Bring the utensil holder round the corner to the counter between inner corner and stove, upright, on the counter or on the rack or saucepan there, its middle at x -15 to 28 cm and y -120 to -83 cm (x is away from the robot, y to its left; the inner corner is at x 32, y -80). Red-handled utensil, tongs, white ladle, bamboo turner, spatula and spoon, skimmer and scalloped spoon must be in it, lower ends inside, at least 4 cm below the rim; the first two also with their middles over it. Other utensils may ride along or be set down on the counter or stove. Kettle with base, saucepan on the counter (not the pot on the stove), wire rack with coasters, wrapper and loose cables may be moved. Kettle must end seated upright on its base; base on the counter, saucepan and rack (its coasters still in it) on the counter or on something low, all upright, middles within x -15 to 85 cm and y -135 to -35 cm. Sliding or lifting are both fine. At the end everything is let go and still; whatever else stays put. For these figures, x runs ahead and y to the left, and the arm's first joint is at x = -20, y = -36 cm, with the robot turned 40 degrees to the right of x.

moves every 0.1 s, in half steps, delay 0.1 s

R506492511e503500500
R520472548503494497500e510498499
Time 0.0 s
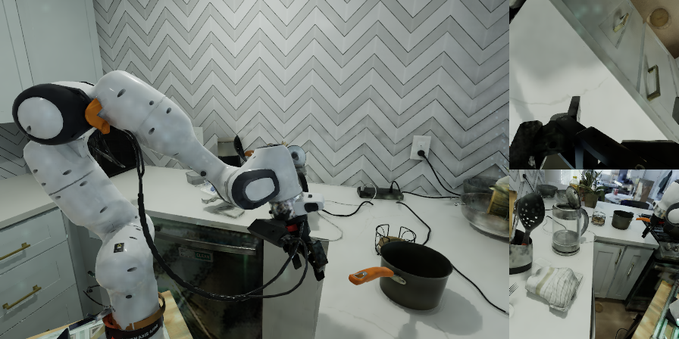C516 R535613407531594487455527585084e408506394

R539440605506488494500e520496497
R553402678513482493500e534494500
R549368750518476493500e547492504
R533398698514482497500e541492507
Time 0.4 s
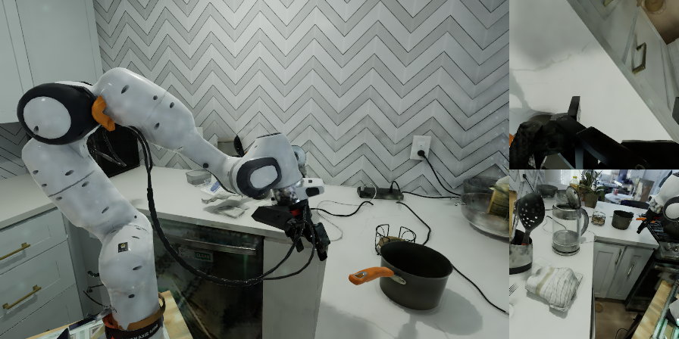C516 R540604423536593493450526583084e410506393

R511382738517478500500e548492514
R474364786523470503500e554492520
R473394728518476504500e545494520
R427370776523470506500e547494527
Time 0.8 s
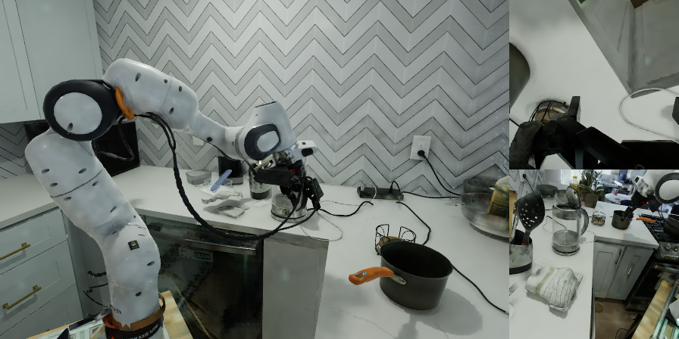C516 R539583467539591511437518575084e415505394

R446416681516480507500e535496524
R393386736521470510500e538496530
R331360772525462514500e537496537
R358386717521468513500e530498533
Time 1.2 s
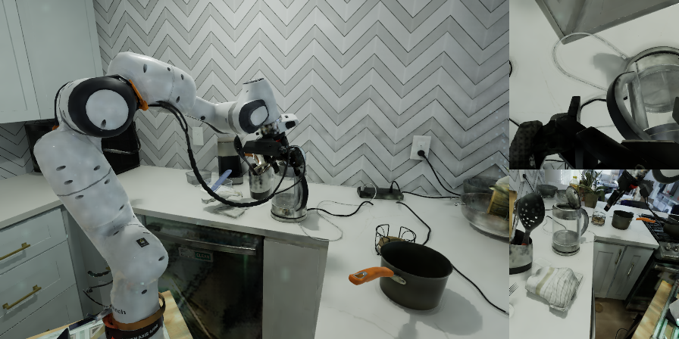C516 R527569497535590525427510567084e419505396

R311374722521464516500e528498537
R289374702520460520500e527498541
R340408645514470517500e524500535
R329408631513470516500e520500537
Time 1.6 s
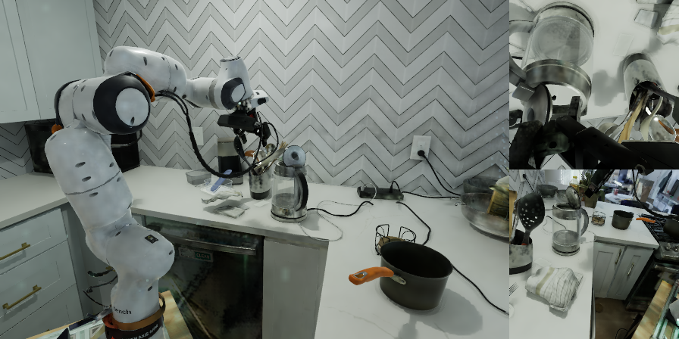C516 R492547534520587545413496549084e422504399

R346422606510474516500e515500535
R373436582507480516500e513500533
R419460552503488511500e510500527
R466480525500494508500
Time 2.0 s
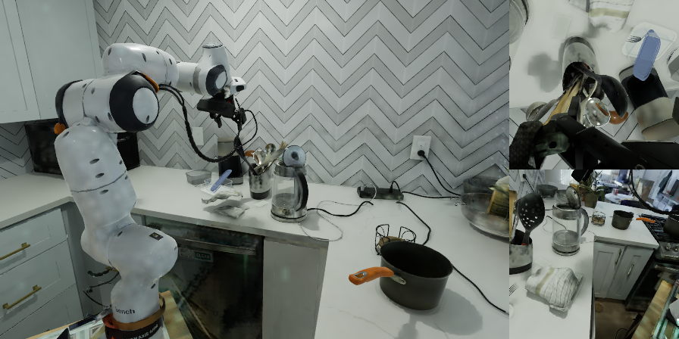C516 R471537546510585551408489537084e423504402

R493494513499498507500
R500500506
hold
hold
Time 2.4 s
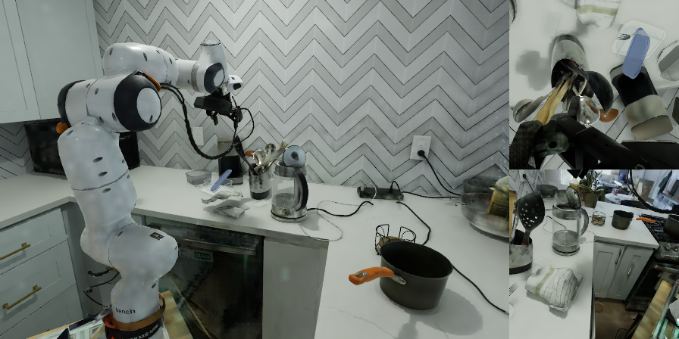C516 R470536548509585551408488537084e423504403

R501496501
hold
hold
hold
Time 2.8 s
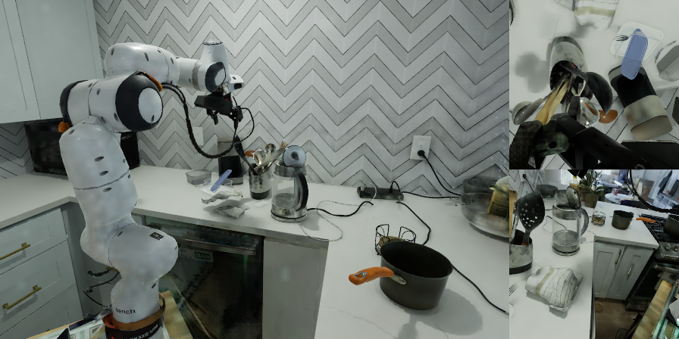C516 R470536548507586551408486537084e424504404

hold
hold
hold
R506520520494498508475
R513540541490498518475
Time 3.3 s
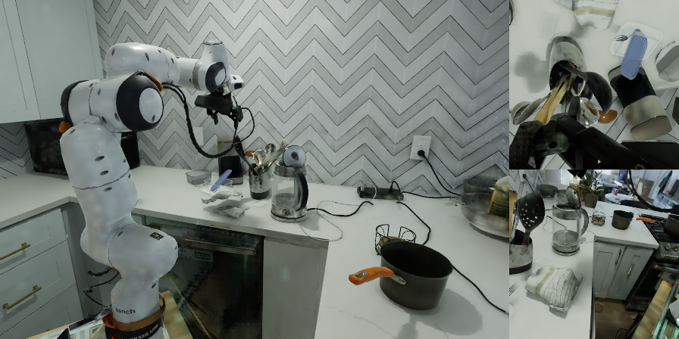C516 R470536548507586550408486537083e425504405

R517540545490498518478
R524548564489498520488
R524552572487496521500
R520542568487496518500
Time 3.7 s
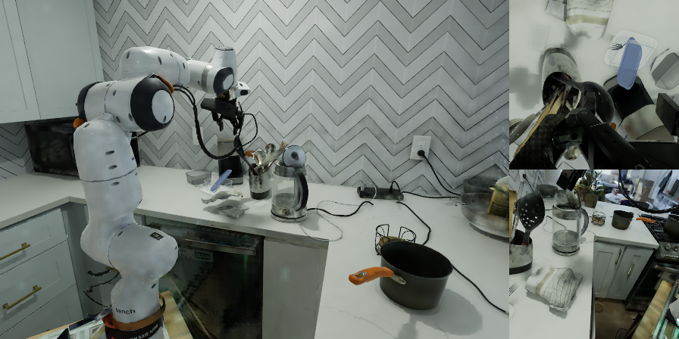C516 R472544554496589545410478536060e430506415

R520544574491498514500
R520542574494500508500
R515540569496500507500
R510526550
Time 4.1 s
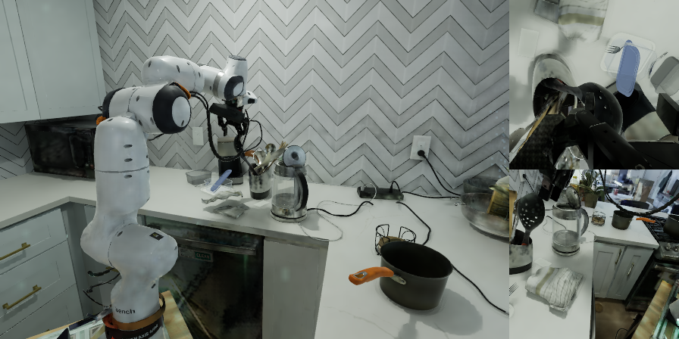C516 R475551564490591541411474536060e435509426

R504520544
R501514538
R498512535
R496512533
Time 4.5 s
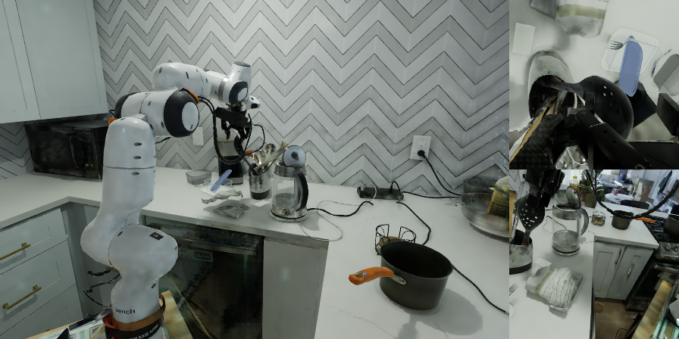C516 R477555569489591540411473537060e438512432

R496512530
R496512527
R496510524
R496510524
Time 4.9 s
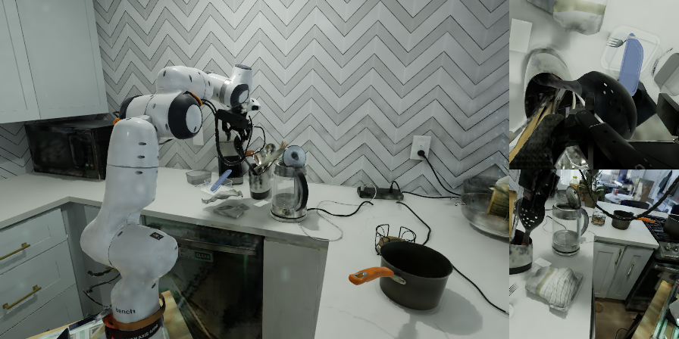C516 R477557572488591540411473536060e439514435

R497508525
R496506521
R496502518
R496500513
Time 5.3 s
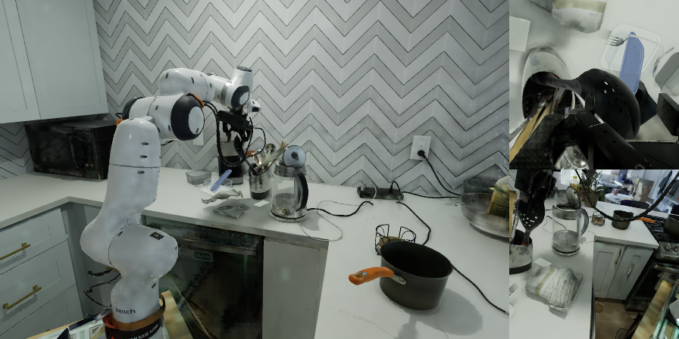C516 R477559574488591540411472536060e440515437

R494498511
R494498508
R494498508
R496500507
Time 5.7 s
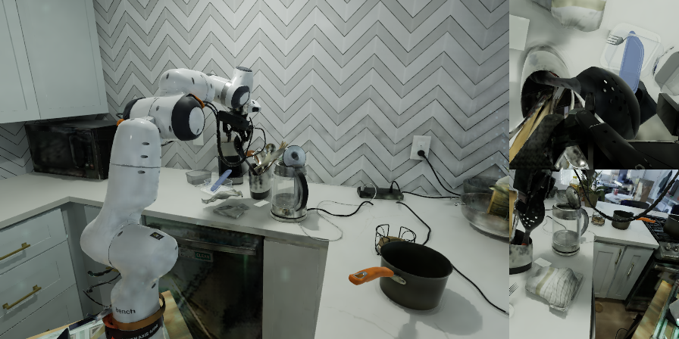C516 R477558574488591540411472536060e440515437

R497500506
R500500506
R503502503
R504502501
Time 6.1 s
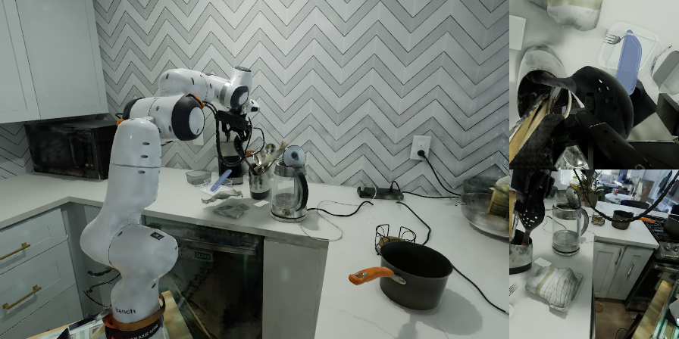C516 R476558575488591540411472536060e440515437

R504502499
hold
hold
hold
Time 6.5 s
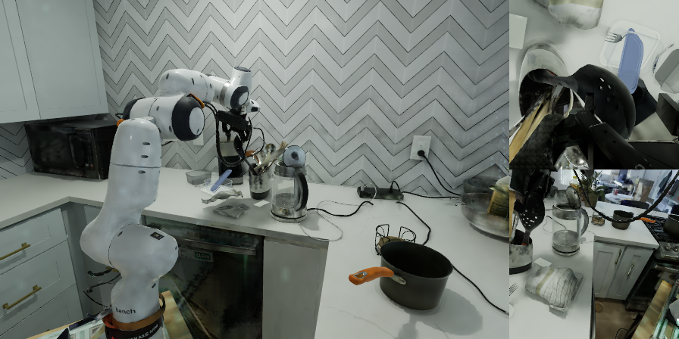C516 R477558575489591540411473537060e440515438

hold
R499500499500500500460
R499500499500500500460
R500500497500500500460
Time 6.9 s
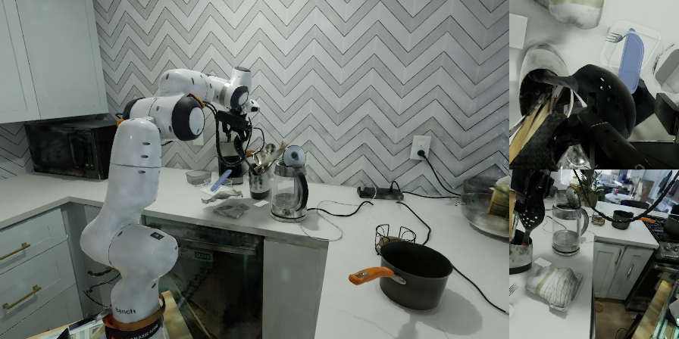C516 R477558575489591540411473537047e440515438

R500500497500500500460
R500500497500500500463
R500500497500500500472
R500500497500500500481
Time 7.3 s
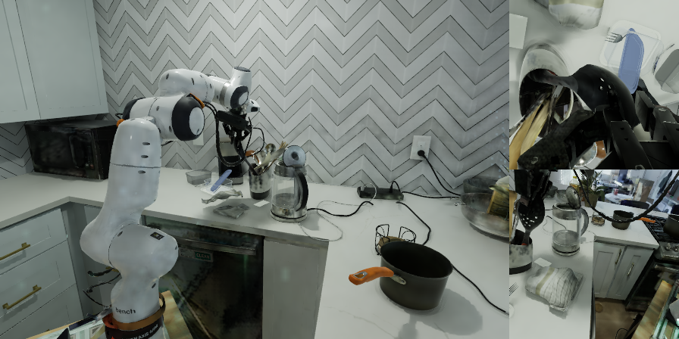C516 R477558575489591540411473537014e440515438

R500500497500500500487
R500500497500500500487
R500500497500500500487
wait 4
R494480491
R489462486
R477422474
R468388462
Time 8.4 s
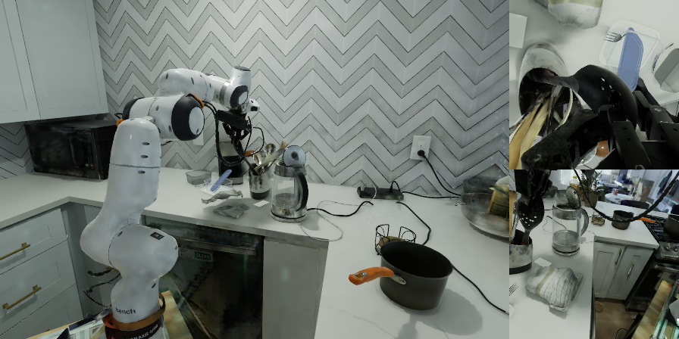C516 R476556575489590541411472537014e439514436

R458366455
R451358453
R446362455
R445370459
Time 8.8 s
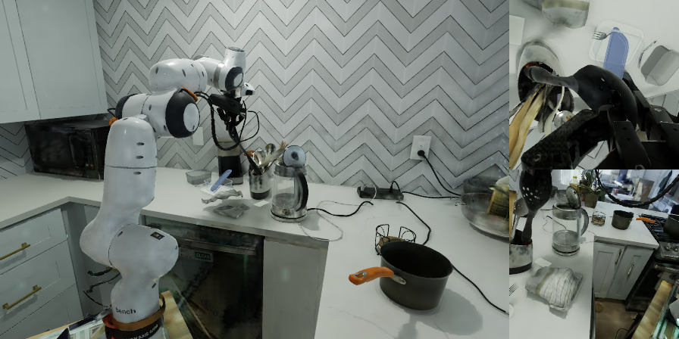C516 R471538569489590542411472537014e437512433

R442378459
R441382457
R456418470
R476452484
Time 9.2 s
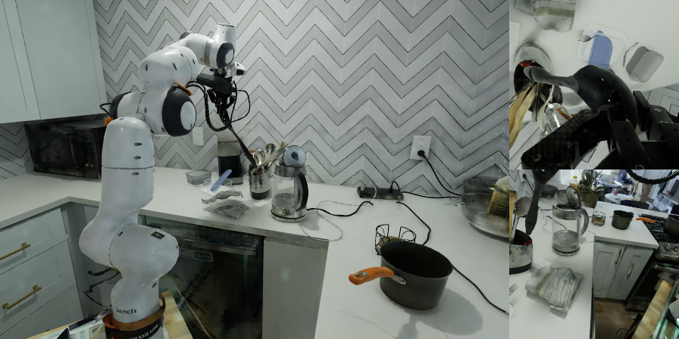C516 R462520562489590542411472537014e435511431

R493482496
hold
R500502503
hold
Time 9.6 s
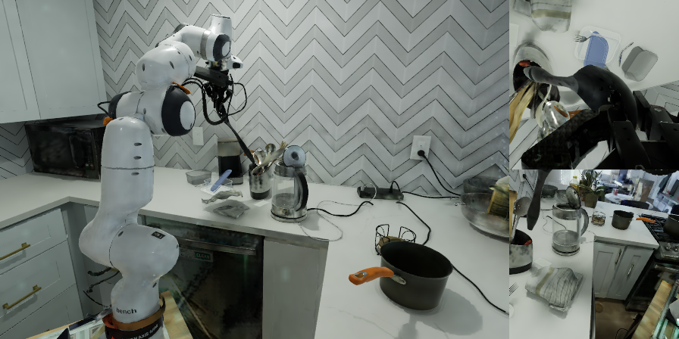C516 R460516560489590542411473537014e435511431

R500498506
R500494506
R500492503
R499494501
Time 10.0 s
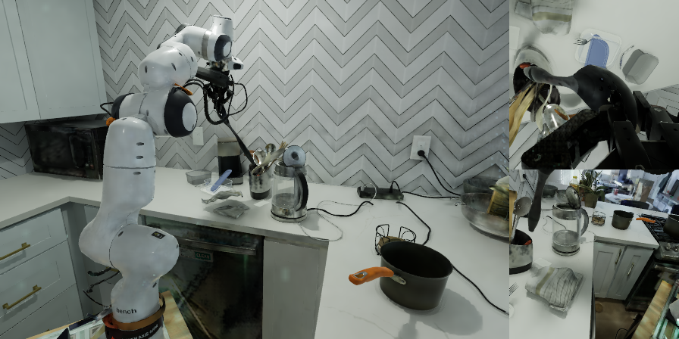C516 R460517561489591540411473537014e436512433

R497496500
hold
hold
hold
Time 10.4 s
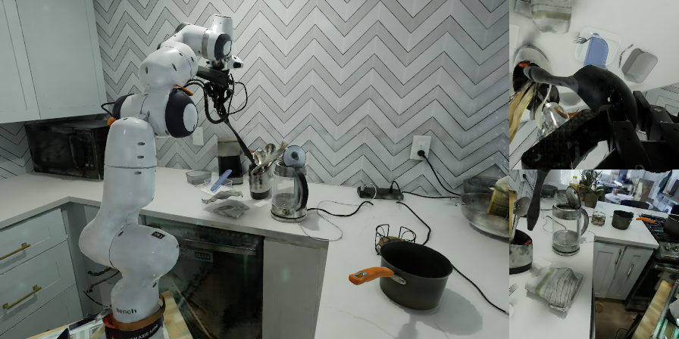C516 R460516561489591541411473537014e436512434

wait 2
R472510491501496496490
R443516483500492492490
R419522476501490487490
R435516474503492489490
R435526472504490487490
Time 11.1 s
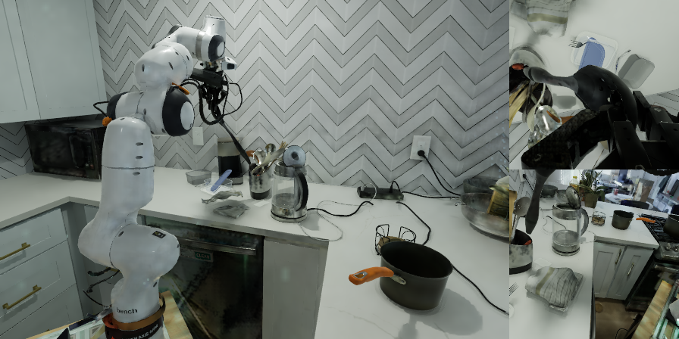C516 R450518561491592539408477533014e433511430

R438538472506488483490
R432550472506486480490
R446544474506488483490
R445548473506486483490
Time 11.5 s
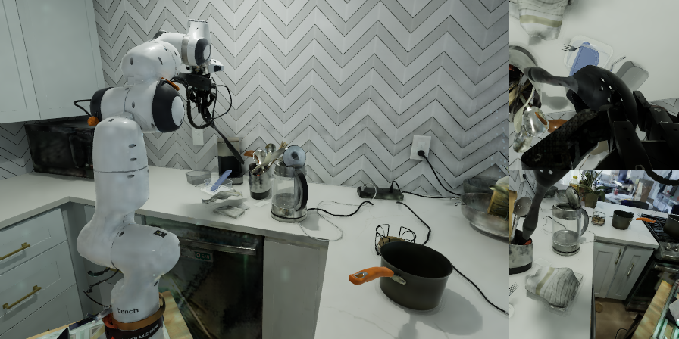C516 R441521560494592540406482528014e429508424

R445552473507484482490
R439558473507480479490
R453548476506484483490
R452550474506484480490
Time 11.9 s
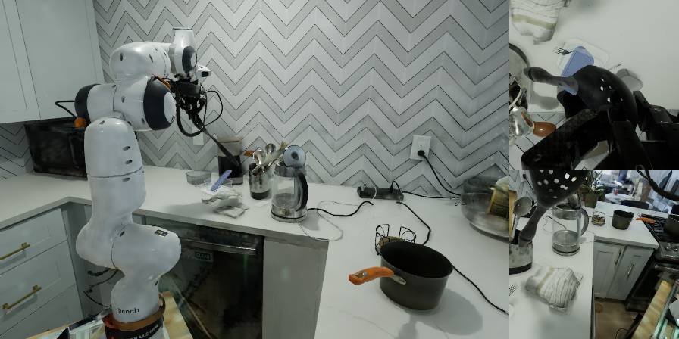C516 R430529558499591541403490520014e425506417

R452552477507482479490
R442558479509478477490
R456548479507482482490
R456550479507482482490
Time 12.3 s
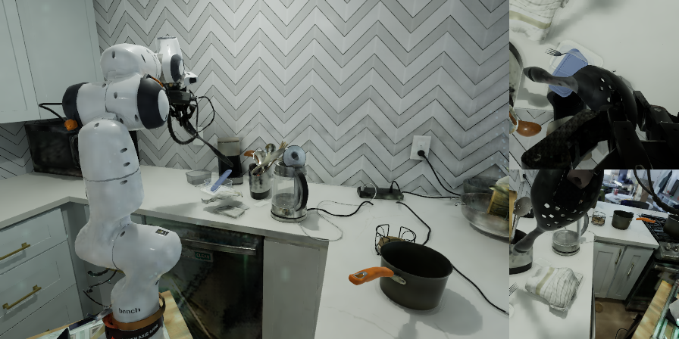C516 R422535558503591542401497513014e422505413

R456552481507482479490
R446558483507480476490
R459546484507482482490
R456548484507482482490
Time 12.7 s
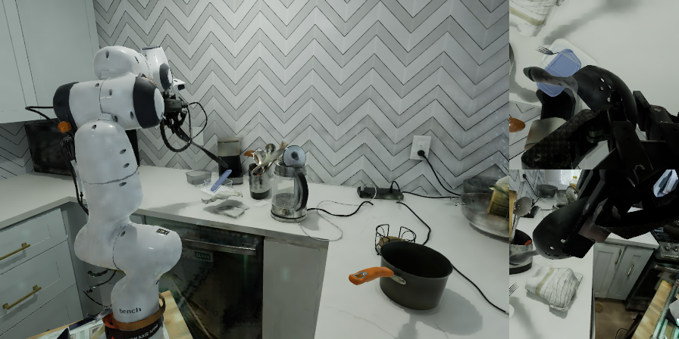C516 R413543557508590544400507505014e420505410

R456550484509482480490
R448556484509480477490
R459546484507486482490
R459548484506486483490
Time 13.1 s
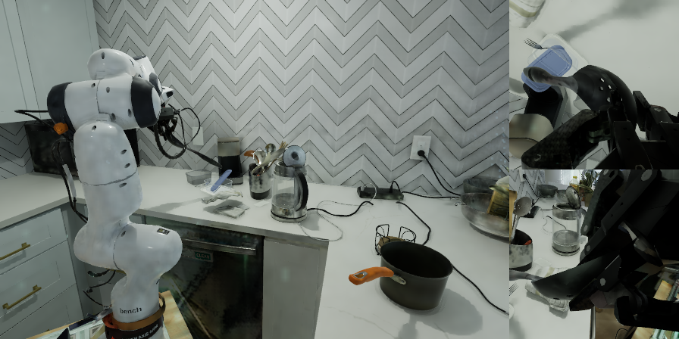C516 R404550557512588546401516495014e419505409

R456548487507484482490
R449556489507482479490
R460546489507486484490
R456550490507486484490
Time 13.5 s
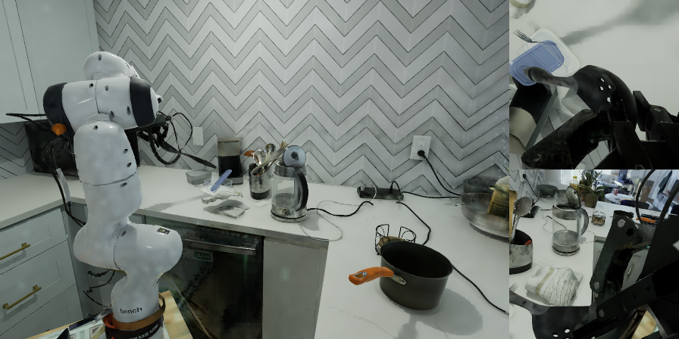C516 R395558556517586549404526487014e418505408

R453552496507484482490
R445560498507482479490
R456550498506486486490
R453556501504484487490
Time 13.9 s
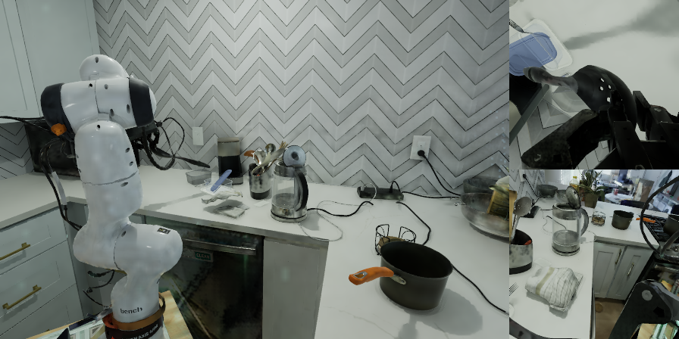C516 R387565555521583552409536481014e416505409

R453558501506484486490
R445564504506482483490
R456554501504486487490
R453556501504484487490
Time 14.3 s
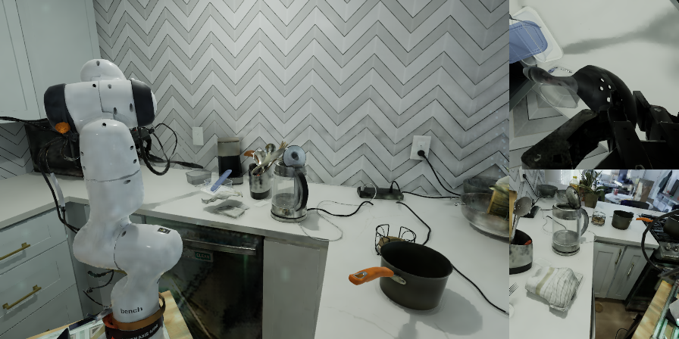C516 R379573555524580555414544474014e416506412

R450558504503482486490
R445566504503480483490
R455556503503486489490
R455562506501486487490
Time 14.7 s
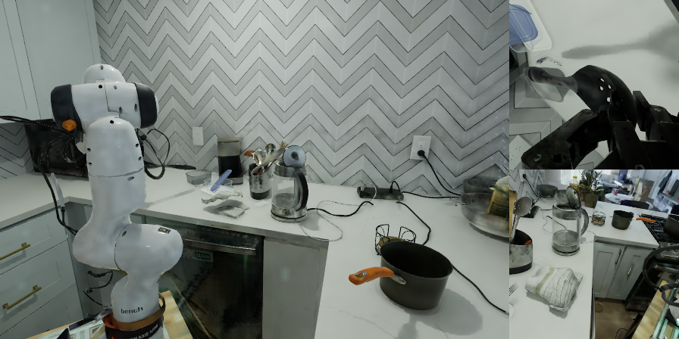C516 R371580556526577559420551468014e415507418

R455564508503484486490
R449572511503482483490
R459558510501486487490
R463564517499488487490
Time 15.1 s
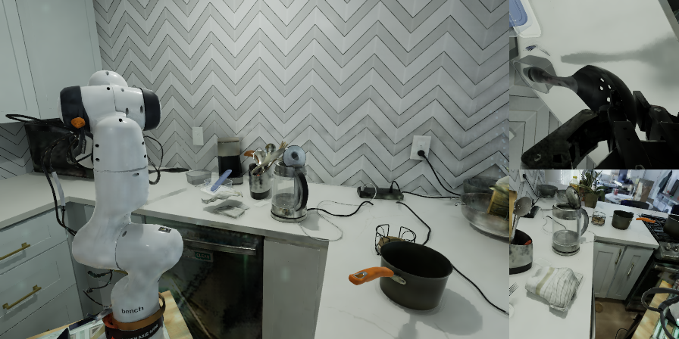C516 R363590557527573562428558463014e415508424

R469566525500488486490
R467574532500488483490
R474562525500492486490
R482566532499492487490
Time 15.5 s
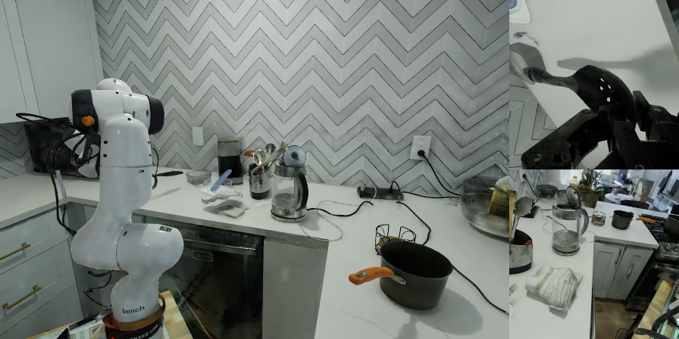C516 R358599559528571565435564459014e414512433

R487570541499494487490
R493576549500492486490
R497564540499496487490
R500566534499498490490
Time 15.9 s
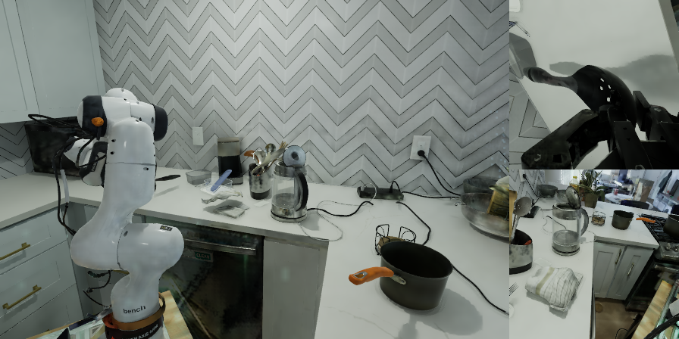C516 R356610565529568567441568456014e413517443

R503558525499498493490
R503552520500498494490
R504548516
R506540511
